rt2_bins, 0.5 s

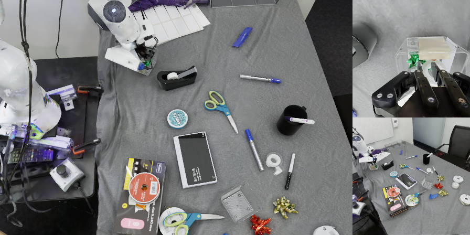R 373 244 54, 16 23 -96, -84 54 -2, 25. Camera 448 -536 1046, 3 45 -89, 100 -7 0

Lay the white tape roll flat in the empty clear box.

0 128 128 128 128 128 127 255
